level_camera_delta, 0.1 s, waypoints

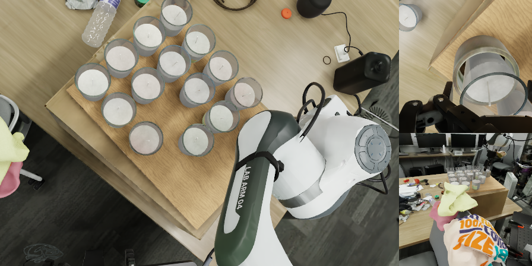R 366 782 110, 0 98 21, -100 0 2, 80. Camera 1114, 25 96 12, 97 -26 0

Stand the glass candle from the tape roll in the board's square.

R498500498489500500500
